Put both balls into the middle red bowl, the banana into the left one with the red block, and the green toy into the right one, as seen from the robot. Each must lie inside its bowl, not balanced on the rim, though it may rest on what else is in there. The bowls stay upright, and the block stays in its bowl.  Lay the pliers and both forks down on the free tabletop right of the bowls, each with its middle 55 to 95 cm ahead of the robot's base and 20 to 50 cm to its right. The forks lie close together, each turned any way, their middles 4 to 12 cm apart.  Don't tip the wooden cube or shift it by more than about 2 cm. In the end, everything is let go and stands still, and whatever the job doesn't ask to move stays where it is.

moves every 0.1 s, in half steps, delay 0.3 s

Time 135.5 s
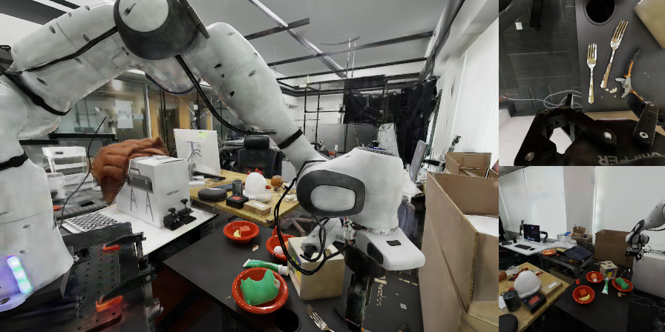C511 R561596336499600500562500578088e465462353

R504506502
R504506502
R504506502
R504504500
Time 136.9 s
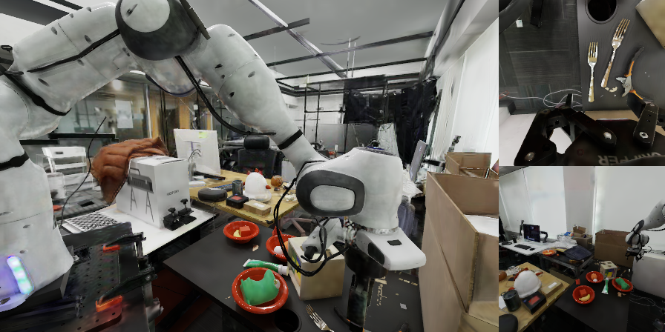C511 R561596336500600500562500579088e465462354

hold
hold
hold
hold
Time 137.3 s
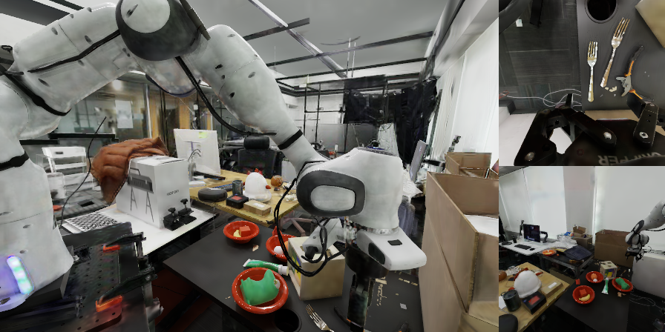C511 R561596336500600500562500579088e465463354

hold
hold
hold
hold
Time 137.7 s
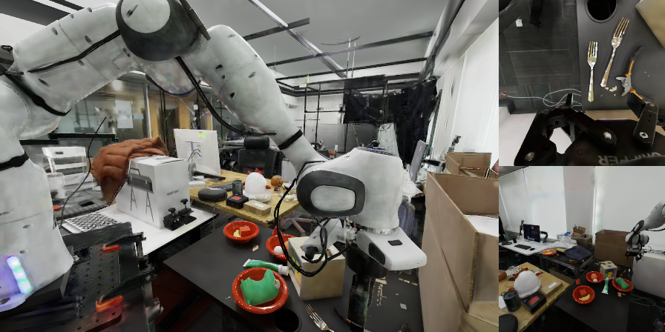C511 R561596336500600500562500579088e465463354

hold
hold
hold
hold
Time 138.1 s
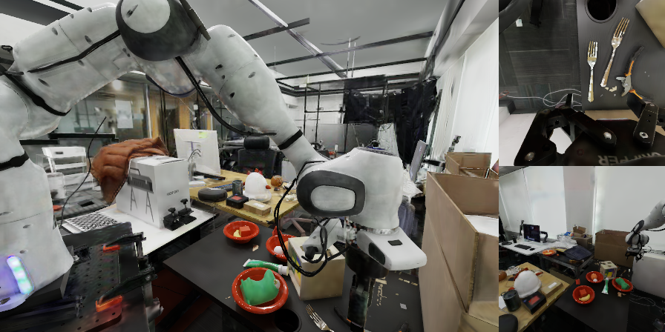C511 R561596336500600500562500579088e465463354

done
